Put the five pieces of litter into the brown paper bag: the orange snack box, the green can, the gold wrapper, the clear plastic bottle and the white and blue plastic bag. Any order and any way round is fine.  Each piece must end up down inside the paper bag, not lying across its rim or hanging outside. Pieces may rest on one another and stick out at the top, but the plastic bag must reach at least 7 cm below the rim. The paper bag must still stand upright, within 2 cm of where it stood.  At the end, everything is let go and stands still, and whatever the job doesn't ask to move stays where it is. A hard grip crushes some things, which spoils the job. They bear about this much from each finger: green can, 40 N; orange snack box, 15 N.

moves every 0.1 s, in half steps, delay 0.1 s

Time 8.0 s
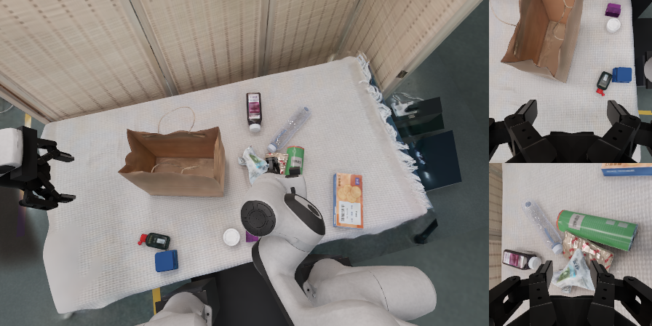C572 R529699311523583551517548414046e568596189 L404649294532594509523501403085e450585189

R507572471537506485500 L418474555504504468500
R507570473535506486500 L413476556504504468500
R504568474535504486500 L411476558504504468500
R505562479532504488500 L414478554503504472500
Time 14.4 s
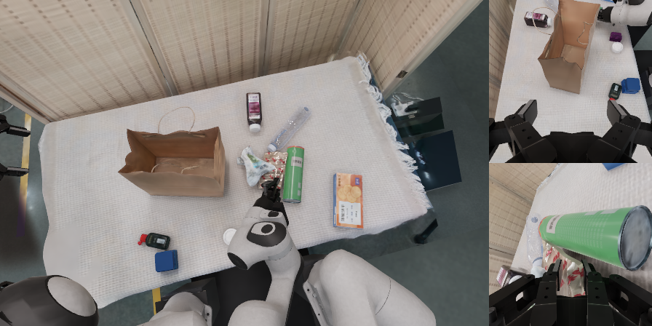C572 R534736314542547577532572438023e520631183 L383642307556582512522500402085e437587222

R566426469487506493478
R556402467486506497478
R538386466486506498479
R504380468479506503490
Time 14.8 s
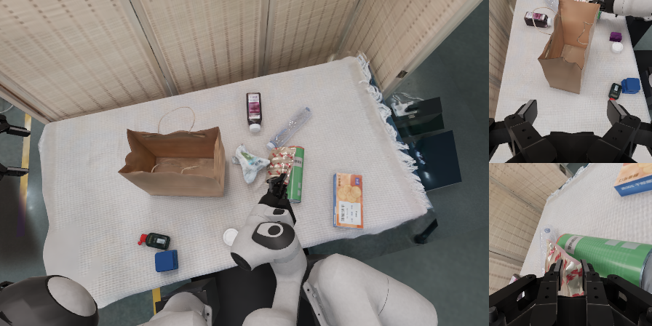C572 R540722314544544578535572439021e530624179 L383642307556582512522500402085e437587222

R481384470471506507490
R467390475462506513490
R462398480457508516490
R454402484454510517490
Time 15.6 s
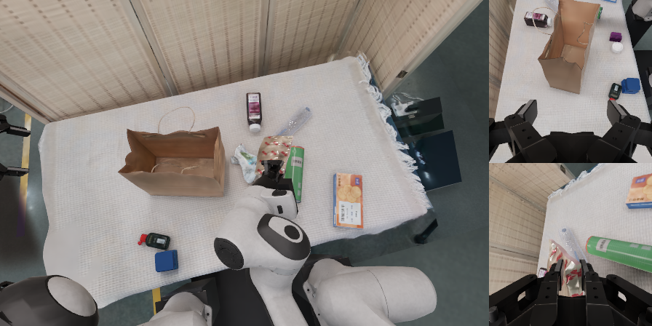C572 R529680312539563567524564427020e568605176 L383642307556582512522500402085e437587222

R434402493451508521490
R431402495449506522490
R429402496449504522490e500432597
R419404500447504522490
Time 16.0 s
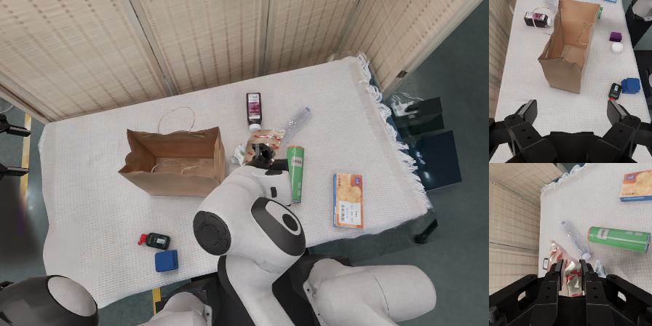C572 R520660311534574558516556419019e572601181 L383642307556582512522500402085e437587222

R413406502447504524490
R394420510444502525490
R382428517442502526490
R380452525444500525490
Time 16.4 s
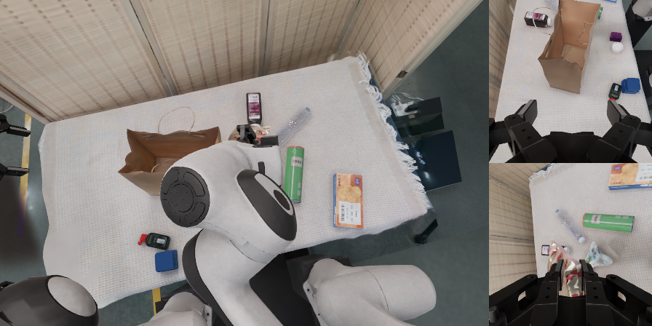C572 R509643310527585546508546411019e571595191 L383642307556582512522500402085e437587222

R385472530447500524490
R393488532451502521490
R393502531454504519490
R392508526458504520490
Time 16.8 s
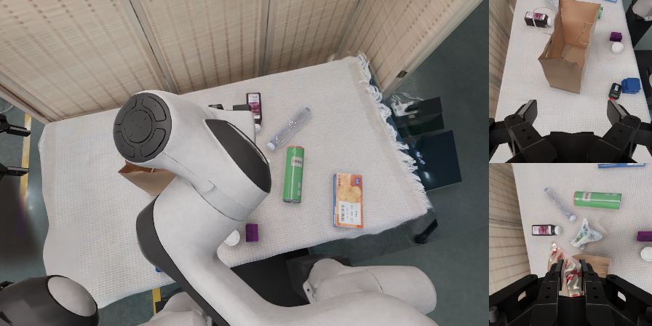C572 R493636313518593532505532405019e567588208 L383642307556582512522500402085e437587222

R393512524458504518490
R393514524458504518490
R397516525458504518490
R404516529461504517490
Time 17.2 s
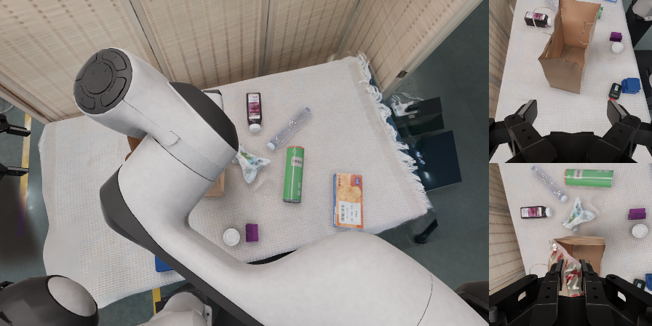C572 R478636315512597522501522403019e563585224 L383642307556582512522500402085e437587222

R430514530465502514490
R445514531470502511490
R455512530475502508490
R461512525478502505490
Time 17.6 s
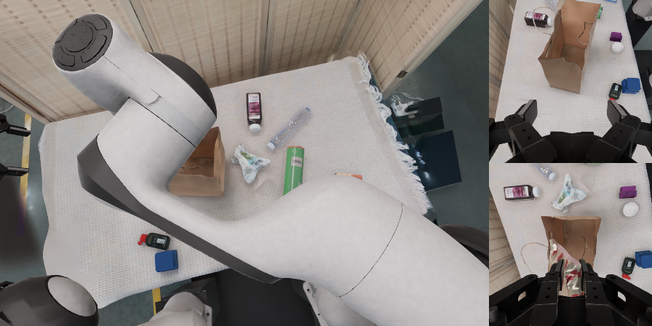C572 R466637317504599512499512401019e560585238 L383642307556582512522500402085e437587222

R465510522479500503490
R470512521479500501490
R476512521481500501490
R480514522481500501490
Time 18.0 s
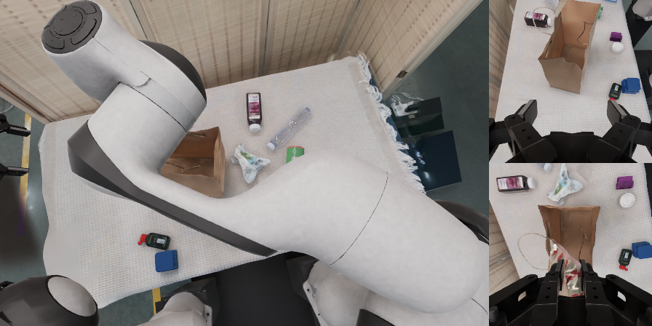C572 R460637317501600508498509400019e559587245 L383642307556582512522500402085e437587222

R484514523483500502490
R486514523484500500490
R486514521484500500490
R491512520484500500490
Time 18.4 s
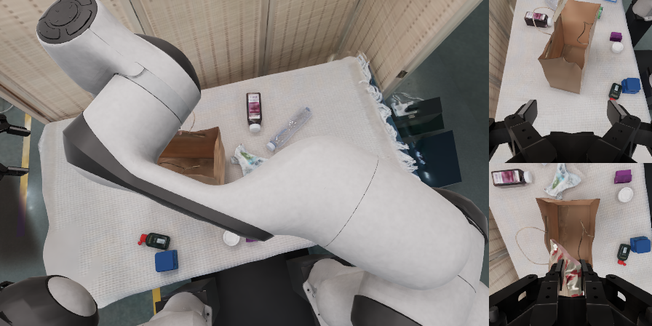C572 R457638318500600506497506400019e557588250 L383642307556582512522500402085e437587222

R497512520486500498490
R501512519486500498490
R506512518488498497490
R506512518488498497490
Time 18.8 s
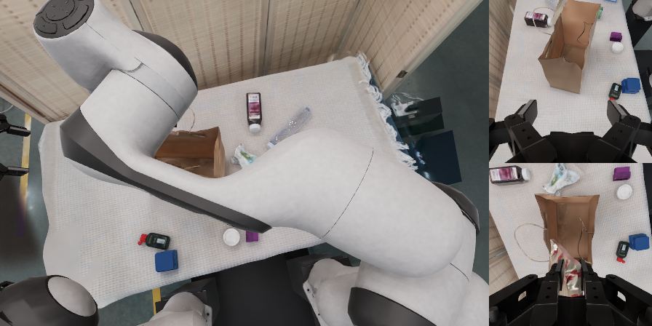C572 R456638318499600505497505400019e557589252 L383642307556582512522500402085e437587222

R506514516488498497490
R504512517488498499490
R500512515490498499490
R499510510494498500490
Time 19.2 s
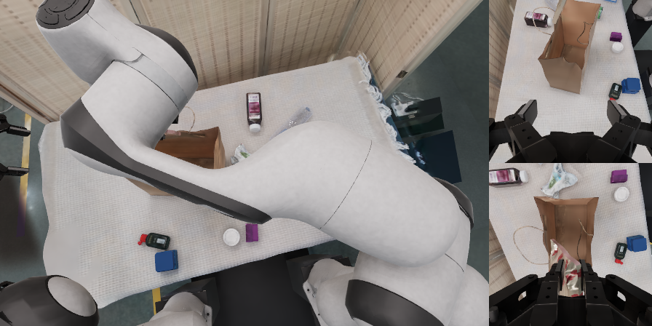C572 R457638320500600502497502400019e556589254 L383642307556582512522500402085e437587222

R499506506
hold
R501494494
R504492493
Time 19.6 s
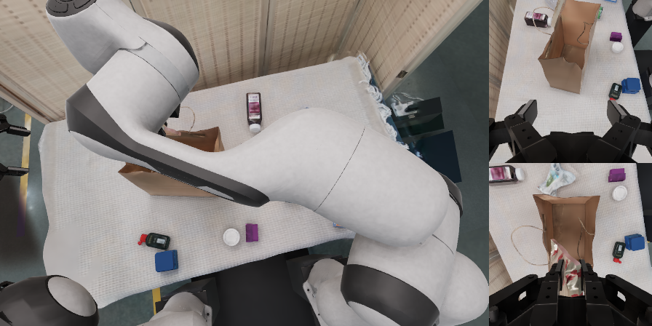C572 R456640321500600498497498400019e556591258 L383642307556582512522500402085e437587222

R505494495
R509496498
R510498501
R510498501
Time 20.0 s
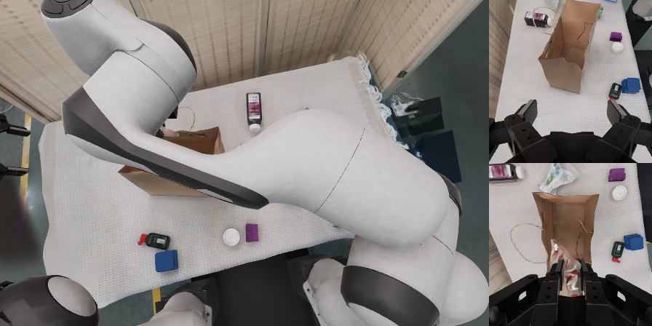C572 R455639320499600499498499400018e555591257 L383642307556582512522500402085e437587222

R510500501
R510500501
R508502502
R508504502
R504506499
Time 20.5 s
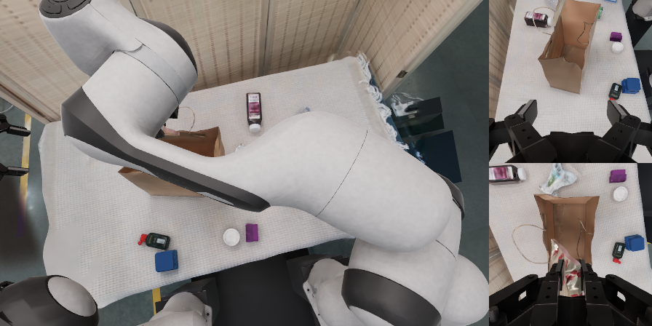C572 R456639321500600500498500400018e556590257 L383642307556582512522500402085e437587222

R502506499
hold
hold
R496498501
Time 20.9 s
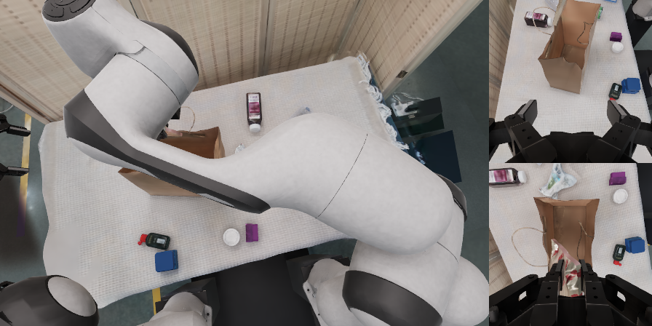C572 R457640320501600500498500400018e556590256 L383642307556582512522500402085e437587222

R494498500
R494498500
R494500499
R496500499
hold
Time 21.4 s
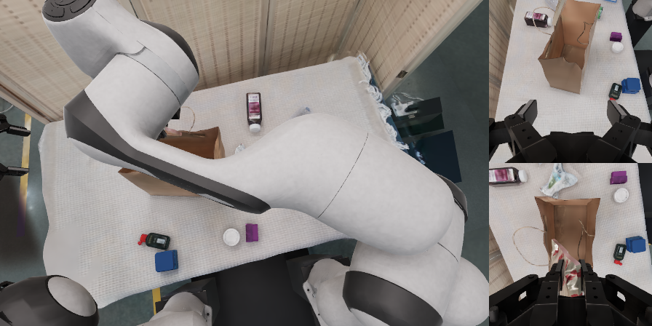C572 R457639321500600500498500400018e556590256 L383642307556582512522500402085e437587222

hold
R498530491
R498560485
R499582479
R504596478
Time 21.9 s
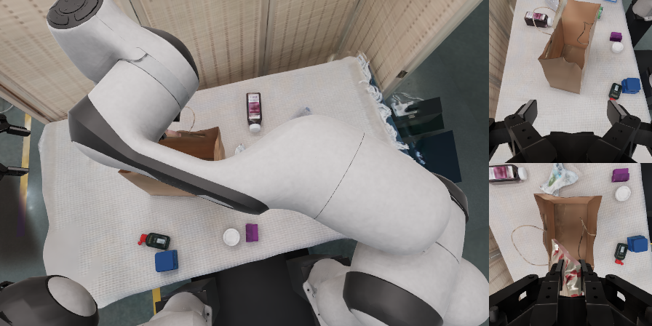C572 R456643321500600501498501400018e556590256 L383642307556582512522500402085e437587222

R506598483
R507594487
R507592489
R506592491
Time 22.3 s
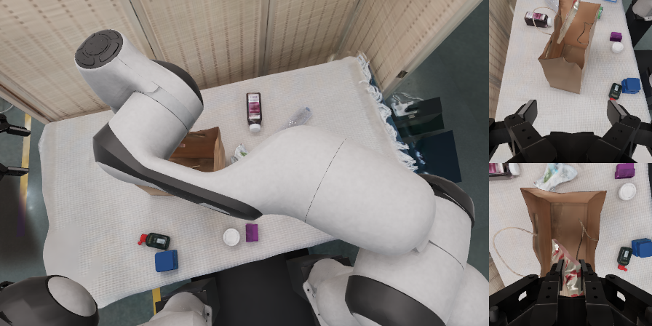C572 R456659319500600500498500400018e557589255 L383642307556582512522500402085e437587222

R504590491
R502590499
R500592506
R497592512
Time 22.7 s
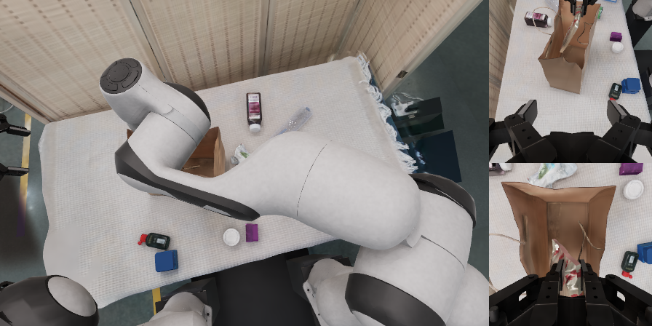C572 R457672319500600500498500400018e557589255 L383642307556582512522500402085e437587222

R494596517
R489602520
R485604519
R482608514
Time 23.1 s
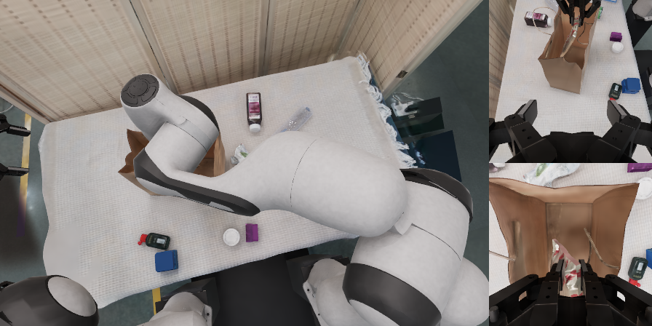C572 R459685321499600500499500400018e557590258 L383642307556582512522500402085e437587222

R480610507
R477608500
R476604498
R476594498
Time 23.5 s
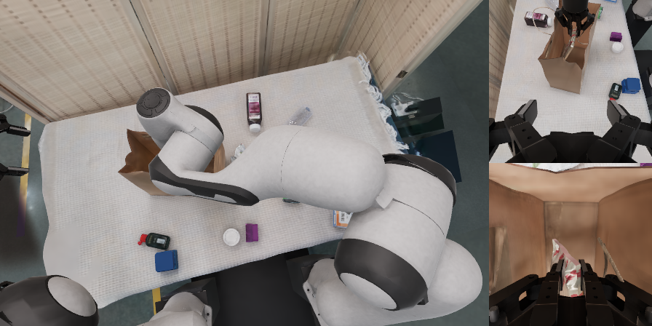C572 R460699322499600499499499400018e556593264 L383642307556582512522500402085e437587222

R477582500
R477570500
R479558501
R479548501
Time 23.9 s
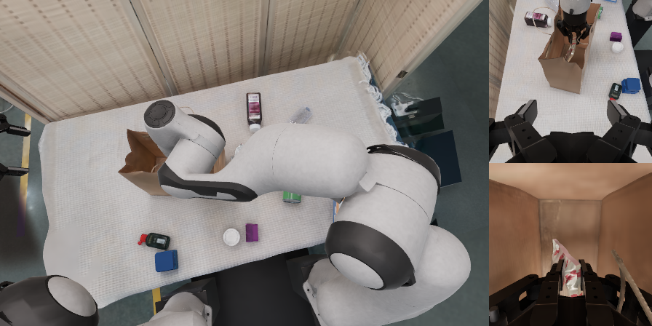C572 R459709322499600499499499400018e554596269 L383642307556582512522500402085e437587222

R479542501
R479538501
R479538501
R479538501
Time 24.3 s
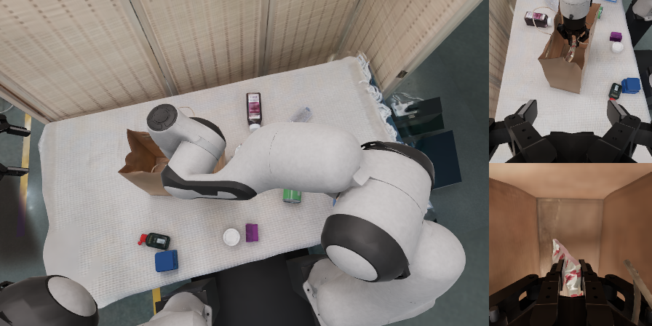C572 R459713322499600499499499400018e553598271 L383642307556582512522500402085e437587222

R480538499
R480536499
R480530499
R479526501
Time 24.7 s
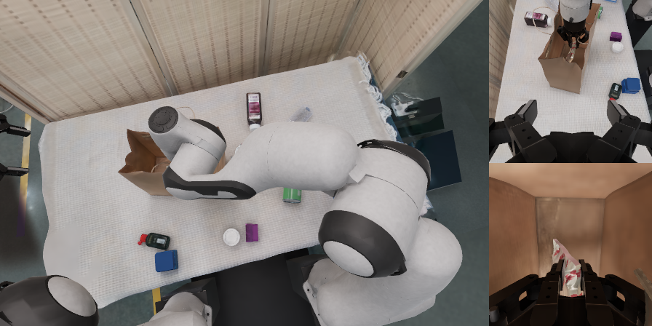C572 R459716322499600499499499400018e553598272 L383642307556582512522500402085e437587222

R481522501502504499522
R481520501502504499522
R481520501502504499522
R482520499502504499514
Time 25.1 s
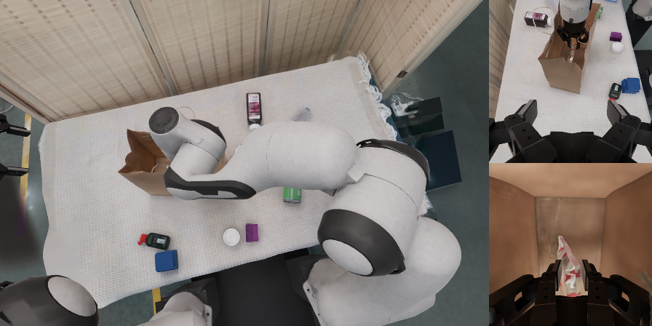C572 R459716322499600499499499400032e552599272 L383642307556582512522500402085e437587222

R482518499
R484512500
R488504505
R492498508
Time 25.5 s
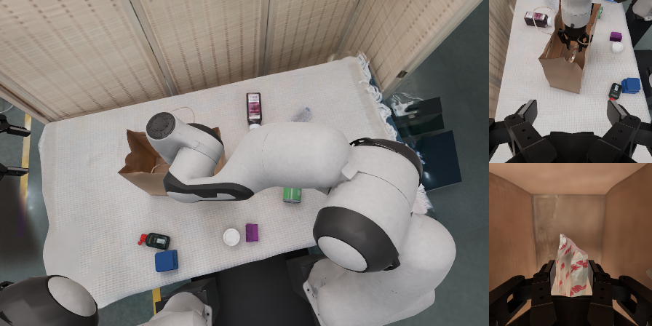C572 R457719321500600500498500400040e551600274 L383642307556582512522500402085e437587222

R496496507
R501496502
R504496499
R505498497
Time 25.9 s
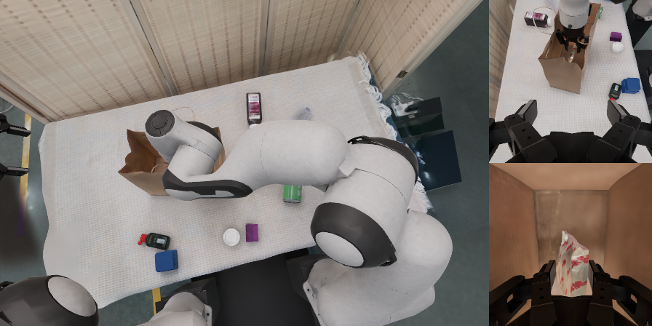C572 R456719322499600500497500400040e551601275 L383642307556582512522500402085e437587222

R505498495
R505498497
R505498497
R503496497
R502496499
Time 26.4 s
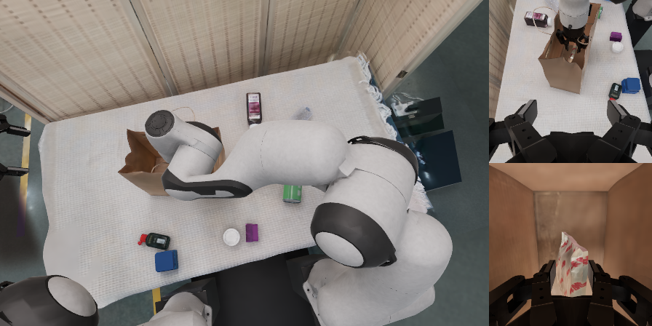C572 R456719322500600500497500400040e551601275 L383642307556582512522500402085e437587222

R502496499
R502496499
R502496499
R502496499
R502496499
R502496499
R502496500
R504496501
R504498501
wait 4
R502456499
R502412499
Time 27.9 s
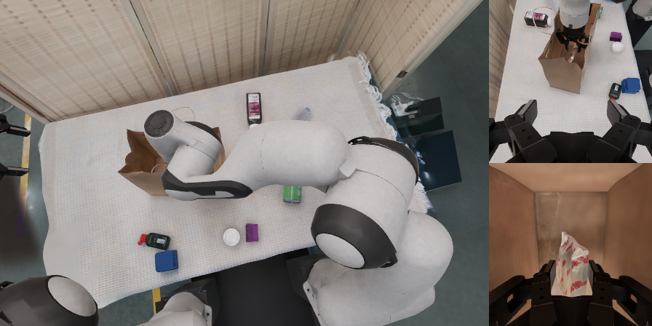C572 R456718322500600500497500400040e551600274 L383642307556582512522500402085e437587222

R500370498
R497344495
R498336493
R498340491495498503500
